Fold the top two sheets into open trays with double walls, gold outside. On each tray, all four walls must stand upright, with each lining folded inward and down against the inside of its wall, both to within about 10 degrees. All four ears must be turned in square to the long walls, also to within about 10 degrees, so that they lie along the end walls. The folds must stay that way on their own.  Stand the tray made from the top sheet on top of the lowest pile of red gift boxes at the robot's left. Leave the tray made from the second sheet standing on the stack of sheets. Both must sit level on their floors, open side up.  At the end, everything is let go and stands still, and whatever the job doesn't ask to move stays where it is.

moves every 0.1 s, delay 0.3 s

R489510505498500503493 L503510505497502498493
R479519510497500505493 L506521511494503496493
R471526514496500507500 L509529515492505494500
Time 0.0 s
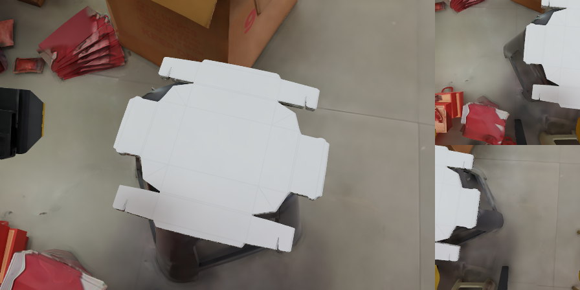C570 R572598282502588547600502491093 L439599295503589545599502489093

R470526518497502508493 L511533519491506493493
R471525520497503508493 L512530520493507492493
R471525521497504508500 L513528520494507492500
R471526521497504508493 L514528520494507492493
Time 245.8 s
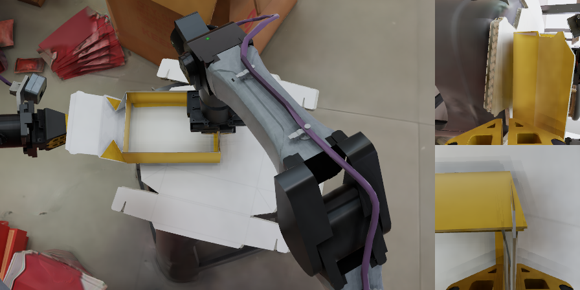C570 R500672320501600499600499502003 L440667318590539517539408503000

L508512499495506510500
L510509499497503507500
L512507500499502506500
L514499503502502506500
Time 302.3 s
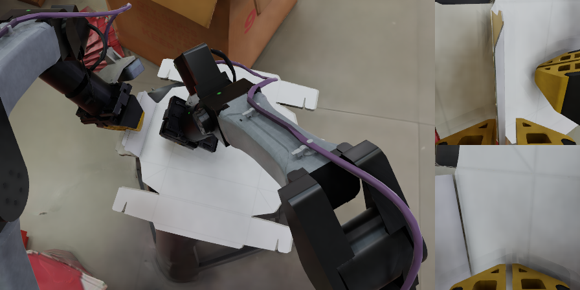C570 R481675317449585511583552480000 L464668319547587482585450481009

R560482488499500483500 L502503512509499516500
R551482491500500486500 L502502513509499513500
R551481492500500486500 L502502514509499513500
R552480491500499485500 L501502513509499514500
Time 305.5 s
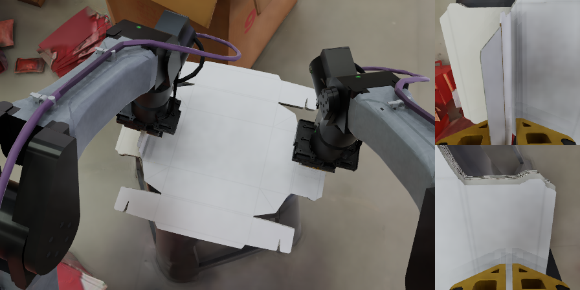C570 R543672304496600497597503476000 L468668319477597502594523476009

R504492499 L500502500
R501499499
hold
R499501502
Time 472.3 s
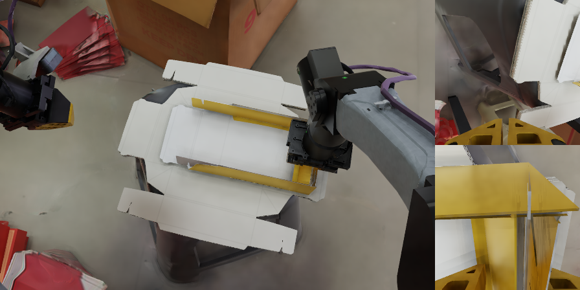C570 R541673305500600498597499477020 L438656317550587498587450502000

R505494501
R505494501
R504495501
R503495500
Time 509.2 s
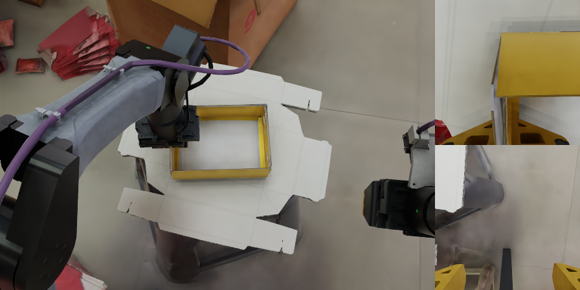C570 R565645280503596527600500490056 L480671312499600498600501503003

L504506499
L503505500
L502504500
L501504499
L500504499
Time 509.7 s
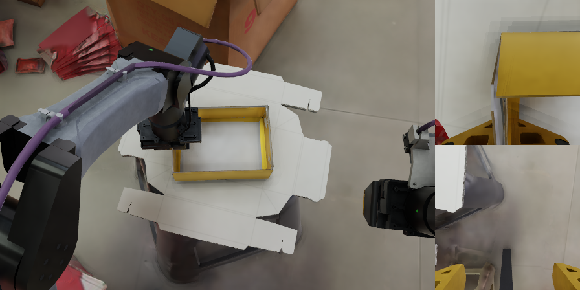C570 R565645280503596527600500490056 L481671312499600498600501503003

L500504499
L500504498
L500504498
L499504499
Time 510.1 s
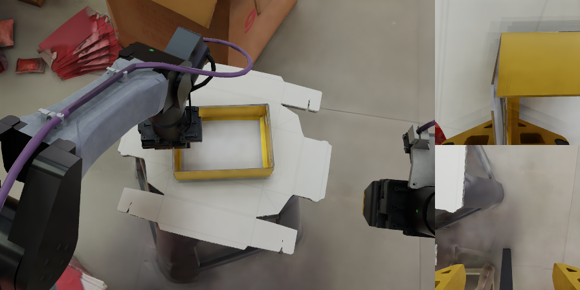C570 R565645280503596527600500490056 L481672312499600499600501504003

L500503499
L500503499
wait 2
L500500500499500500540
L500500500499500500540
L500500500500500500528
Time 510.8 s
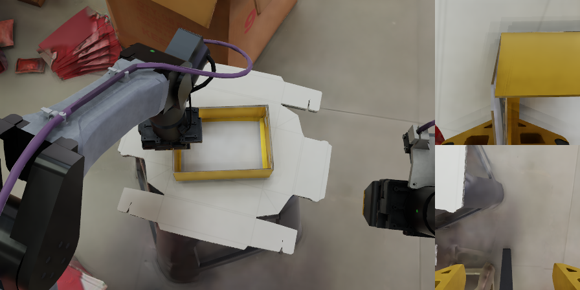C570 R565645280503596527600500490056 L481672312499600498600501504003

hold
L500498501
L500498501
L500498501
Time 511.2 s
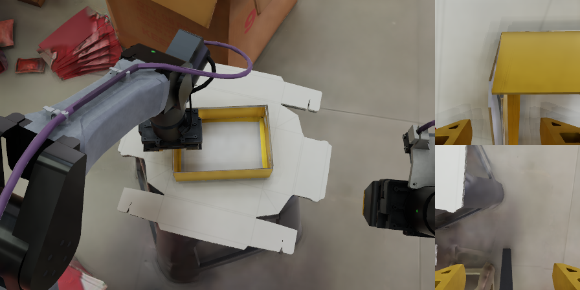C570 R565645280503596527600500490056 L481673312498600498600502504043

L500498501
L500494501
L500490501
L500478501
L500466501
L500454500
L499446498
L497446494
L497447493
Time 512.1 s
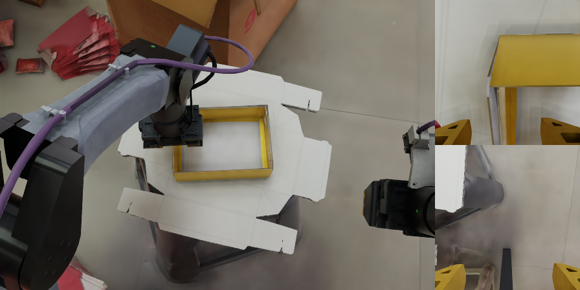C570 R565645280503596527600500490056 L482669313498600498600502504043

L496458491
L496468490
L484470483
L474466478
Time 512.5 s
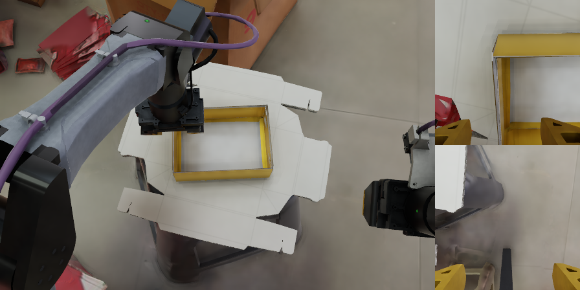C570 R565645280503596527600500490056 L482658315499600499600501504043

L474466480
L469468477
L469475477
L469480474497502501500
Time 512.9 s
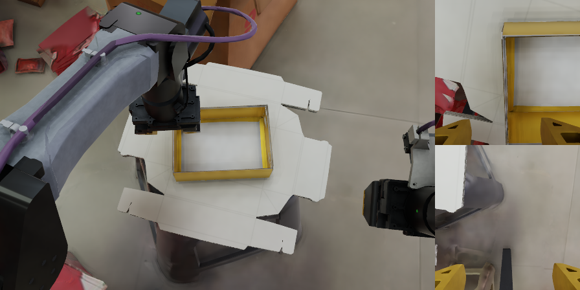C570 R565645280503596527600500490056 L479652312499600499600501505043

L477483479497503501500
L481482481498503500500
L483484482498503500500
L482484481
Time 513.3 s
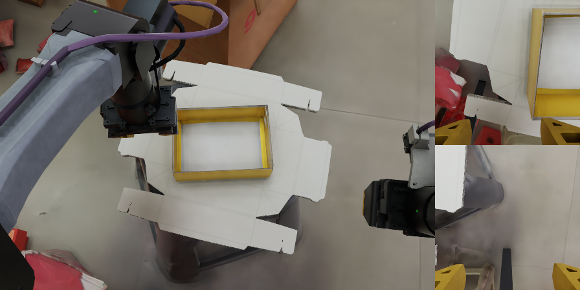C570 R565645280503596527600500490056 L472647308499600499600501506043

L483484482
L485485482
L487486483
L487487483
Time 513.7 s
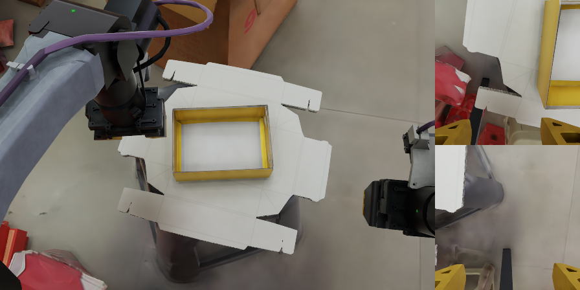C570 R565645280503596527600500490056 L468645307499600499600501505043

L487487483
L488488484
L490489485
L492490487
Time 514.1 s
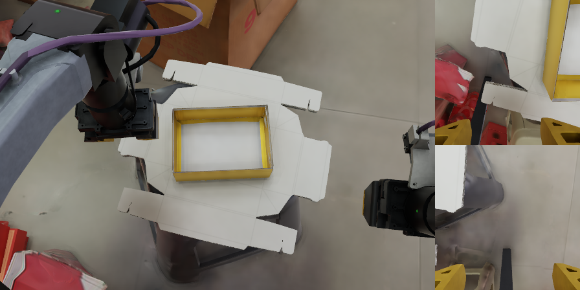C570 R565645280503596527600500490056 L466643305499600498600501505043

L493491487
L494492488
L494492488
L494492488
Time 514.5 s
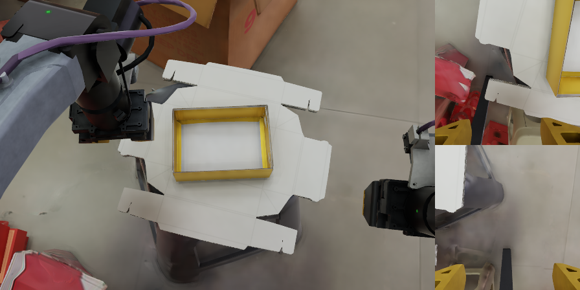C570 R565645280503596527600500490056 L465643305499600498600501504043

L495492490
L497494494
L499499496
hold
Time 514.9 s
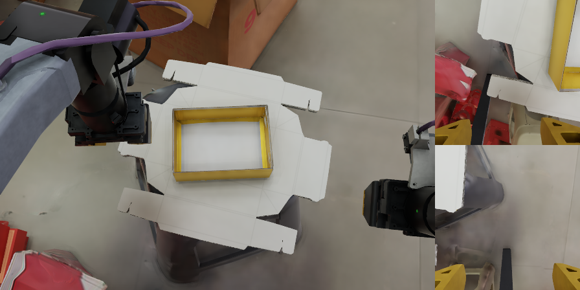C570 R565645279503596527600500490056 L464641303499600498600501504043

hold
hold
hold
hold
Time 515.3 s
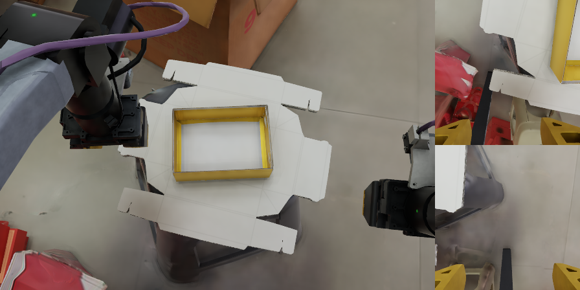C570 R565645279503596527600500490056 L463640301499600497600501503043

hold
hold
hold
hold
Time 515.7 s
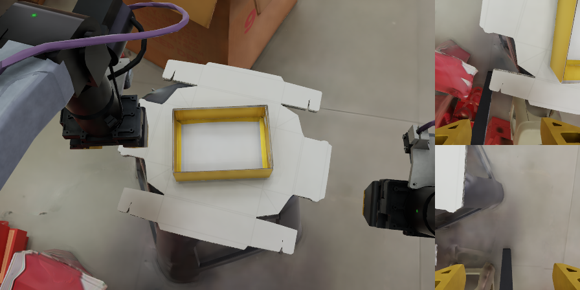C570 R565645279503596527600500490056 L463640301499600497600501503043

hold
hold
hold
hold
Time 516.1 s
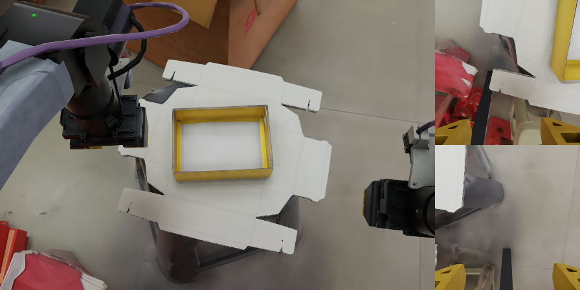C570 R565645279503596527600500490056 L463640301499600497600501503043

hold
hold
hold
hold
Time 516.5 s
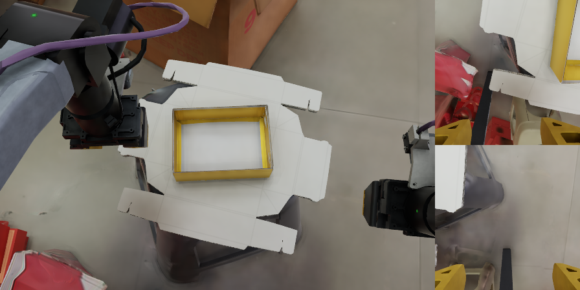C570 R565645279503596527600500490056 L463640301499600497600501503043

done
